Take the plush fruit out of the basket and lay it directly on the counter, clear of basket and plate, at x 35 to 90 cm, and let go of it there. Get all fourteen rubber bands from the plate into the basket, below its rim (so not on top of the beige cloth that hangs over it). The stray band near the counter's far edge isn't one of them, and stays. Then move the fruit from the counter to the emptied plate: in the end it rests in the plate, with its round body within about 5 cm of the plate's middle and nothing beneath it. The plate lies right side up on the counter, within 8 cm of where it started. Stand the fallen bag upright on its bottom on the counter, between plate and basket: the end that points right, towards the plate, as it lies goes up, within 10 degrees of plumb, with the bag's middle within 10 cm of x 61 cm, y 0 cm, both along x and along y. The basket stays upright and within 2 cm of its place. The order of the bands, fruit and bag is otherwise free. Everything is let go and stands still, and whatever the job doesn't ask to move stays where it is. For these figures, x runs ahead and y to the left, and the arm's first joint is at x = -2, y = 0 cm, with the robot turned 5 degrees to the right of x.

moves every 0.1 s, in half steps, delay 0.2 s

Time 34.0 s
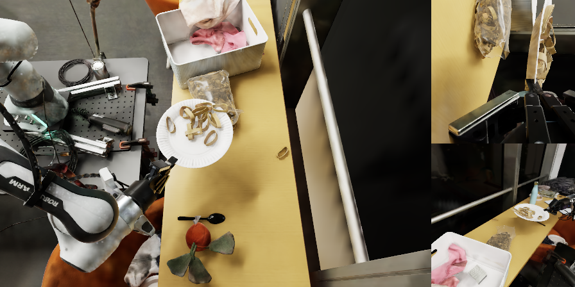C563 R469688335552525582514403521002e360592333

R500504530497498500499
R502504561497494500499
R503504575497494500499
R505506588496494502499
R506510589493494505499
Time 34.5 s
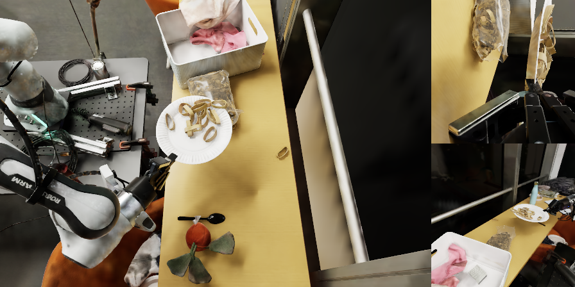C563 R469687340550524583513403520002e360591334

R506512580492496503499
R506514583490496505499
R506514586492496503499
R506512580492496503499
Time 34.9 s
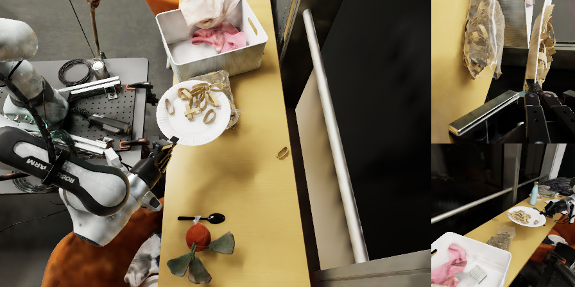C563 R469687354546523586511403520002e362588337

R506512583492496503499
R507512585492496503499
R506512578490496502499
R507514582489496503499
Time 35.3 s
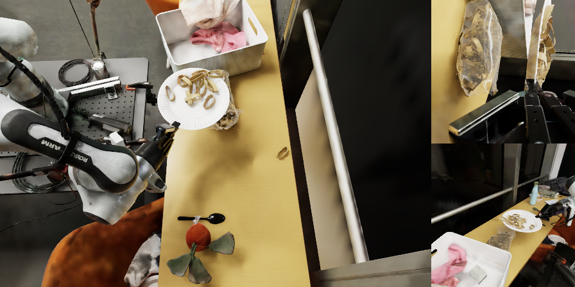C563 R470687366543523587511403521002e364585340

R507512585489496503499
R507512579490496502499
R506512583490496502499
R507512585490494502499
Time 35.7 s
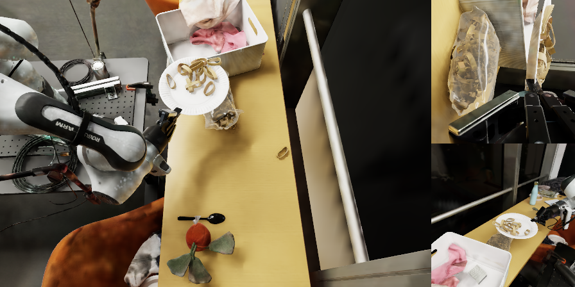C563 R470687379541524588511403522002e366582343

R509512577492496503499
R510510582490494502499
R513508584490492502499
R513508573489494501499
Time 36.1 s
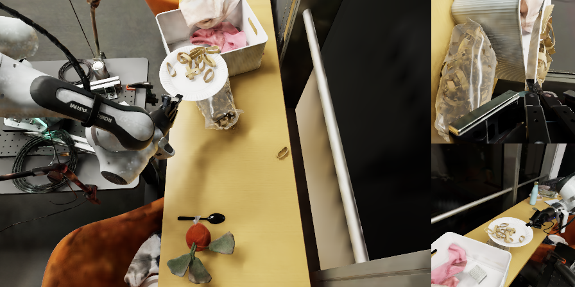C563 R470688392537525589511403523002e368580346

R520502574483488504499
R525498574478484504499
R536490565471478506499
R544484556468474509499
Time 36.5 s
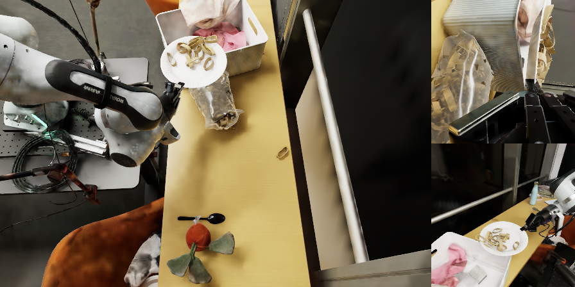C563 R471688406531528591509404527002e372578350

R550480543464472510499
R556478531462474509499
R557482532461474508499
R556486537461476505499
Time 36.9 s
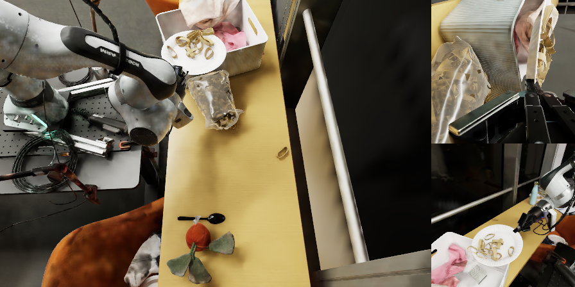C563 R474685414519539590507408539002e377575357

R555490541461476505499
R556492542462478504499
R555498544460480502499
R553502545460482499499
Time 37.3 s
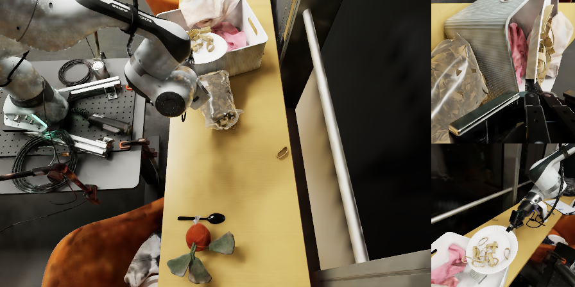C563 R479682423503556583501417556002e382573366

R551510548459482498499
R548514551457484497499
R544524553459488495499
R543530554457490494499
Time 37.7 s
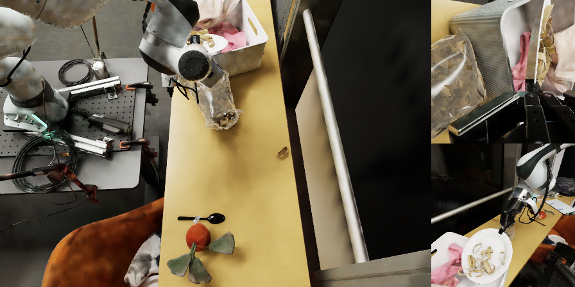C563 R482683431494568573495427568002e386573372

R538538550459492492499
R534544546457494491499
R531528541457498491499
R527512535456502490499
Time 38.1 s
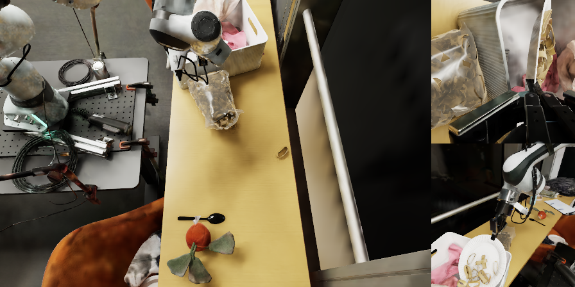C563 R484687440490581558487441580002e390573379

R530486530457504488499
R531470525455504487499
R533454517454504486499
R535446509454504486499
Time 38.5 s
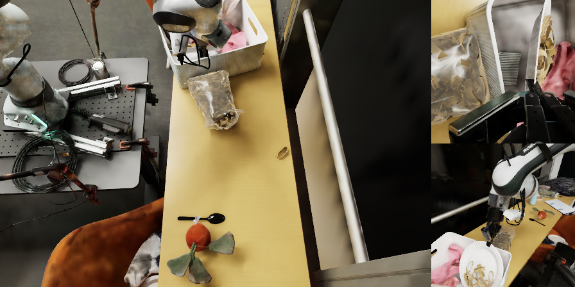C563 R484690447490592538484461591002e391572389

R533440502455504487499
R530438500456504490499
R527454497468506493499
R524472497481506494499
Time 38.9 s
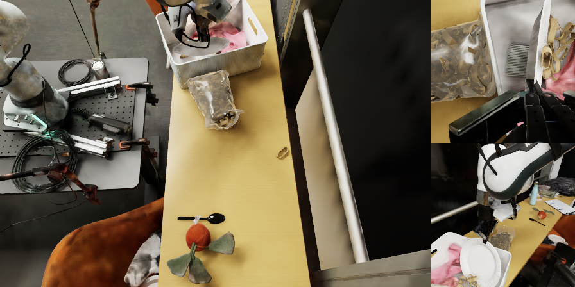C563 R486684449496598519482480596002e389569396

R522488496491504498499
R522498493496504499499
R520500496
R520500502
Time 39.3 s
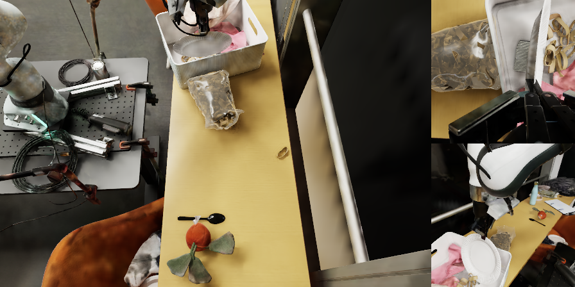C563 R487679449498599510483490598002e386568399

R516500506
R513502509
R509506508
R507506504
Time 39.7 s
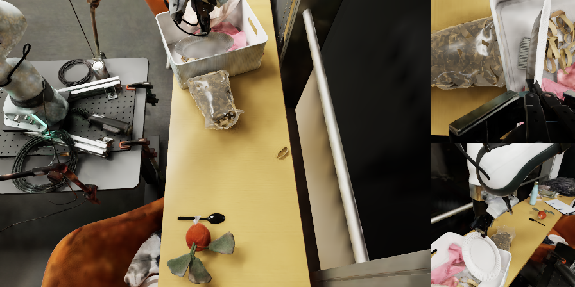C563 R489678448499600508484491598002e387568399

R503504500
hold
hold
R497496500
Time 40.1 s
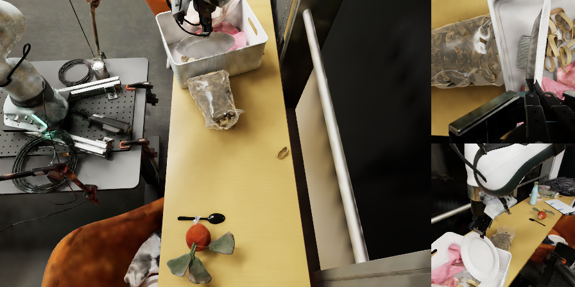C563 R490679449498600509484491598002e389569399

R497496500
R497498500
R497498500
R497498500
R497498500
R497498500
R497462468513504501499
R498426436527508503499
R494418411540512503499
R489424396544514502499
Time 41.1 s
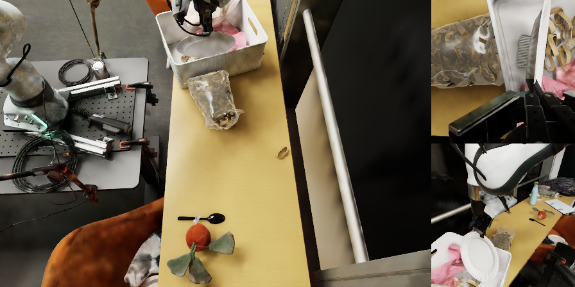C563 R490678448498599511485488598002e388568398

R483452415537512498499
R473480422537514498499
R466498427538516496499
R468506442530512497499
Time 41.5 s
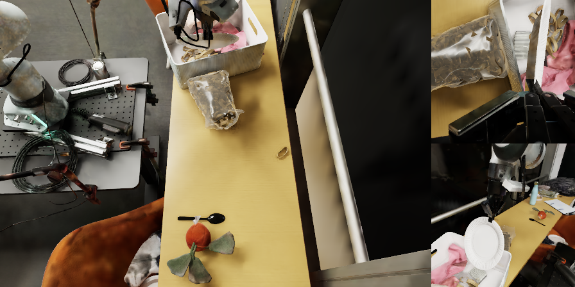C563 R491666434498595532493468595002e380565394

R469506429532516497499
R470504422537518495499
R474502436531516495499
R473504422531518495499
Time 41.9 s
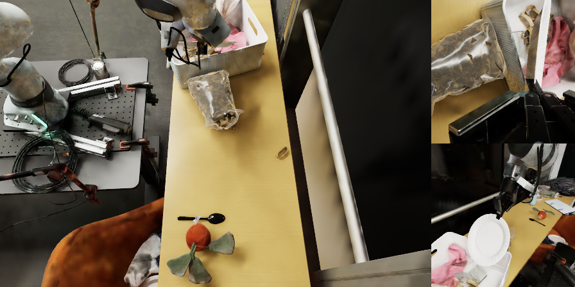C563 R488666425501588548500452588002e376563392

R474504418534520495499
R475504432528516496499
R476512422528518496499
R477518418527518494499
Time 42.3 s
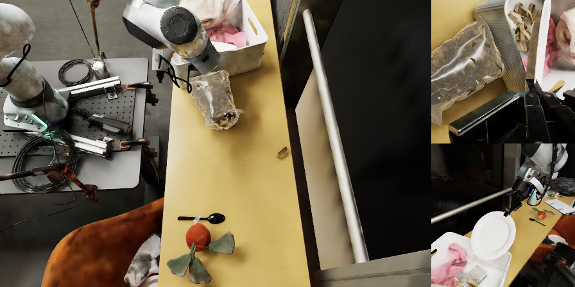C563 R486666415506578562507438578002e374562389

R478524411529520494499
R483522432522516493499
R488530430519514493499
R489536428518514492499
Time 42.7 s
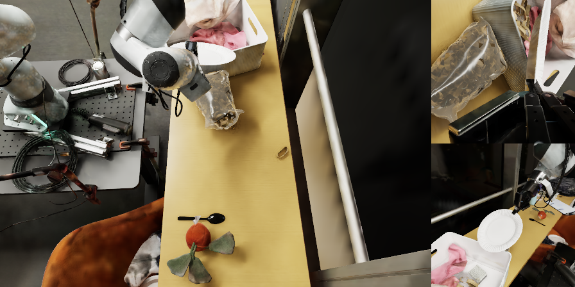C563 R483668404512570570512428569002e374563385

R490542418518516492499
R490538430517514493499
R490542424515514492499
R491544423515516492499
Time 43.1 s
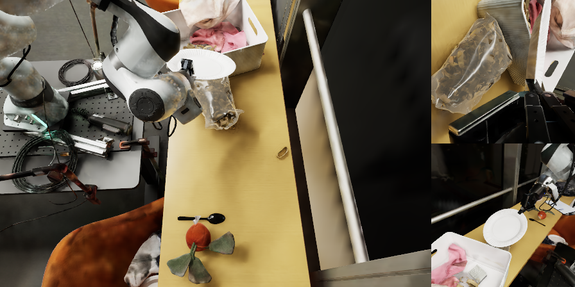C563 R481672394518564574514423563002e374564380

R493546415515516492499
R493538430514514494499
R494540425515514492499
R498540421516516491499
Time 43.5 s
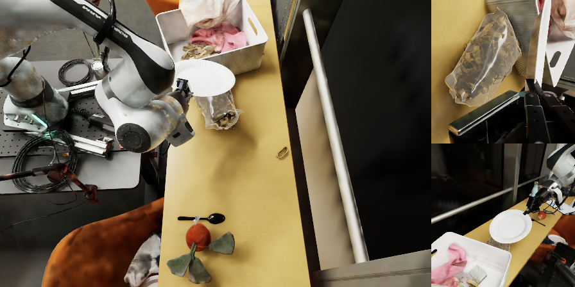C563 R479677383523560577516420558002e376566374

R499544411516516491499
R501538423514514491499
R501540421514514491499
R503540419515516489499
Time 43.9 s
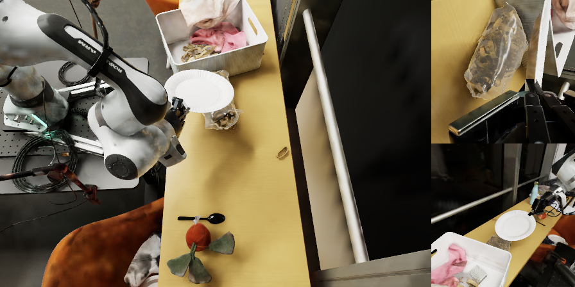C563 R476683373529555578518417552002e377570367

R501544409516518491499
R501538423514514491499
R500540419515514489499
R501542418515516489499
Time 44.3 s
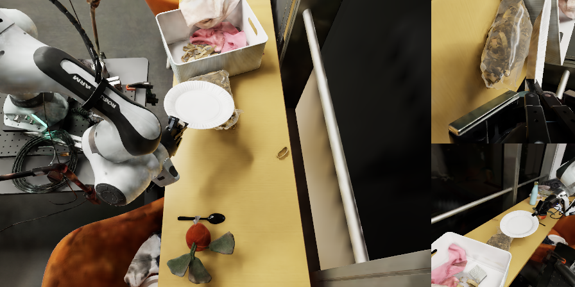C563 R475688361535550579519413546002e378575359

R499546408516518491499
R500540422514516491499
R501542418514516491499
R501544415515516489499
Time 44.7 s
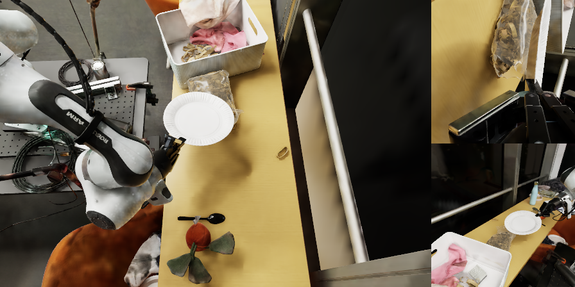C563 R473694350541545579520411540002e378580351

R501546406515516489499
R501540421514514491499
R500550422514514491499
R500560422512514489499
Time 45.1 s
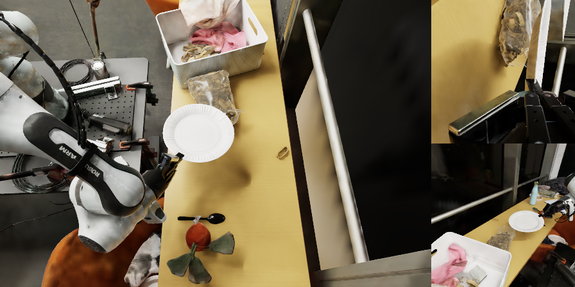C563 R472698341546540579520408535002e378586345

R499564424511514491499
R501580433509512492499
R501592448505510494499
R504578463504508496499
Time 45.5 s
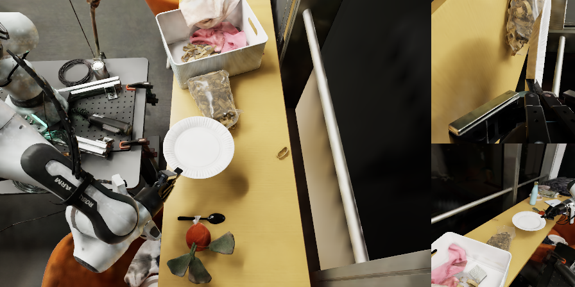C563 R471705332550536579520407530002e378595338

R506582476501506496499
R505580480
R503576481
R503576481490504502499
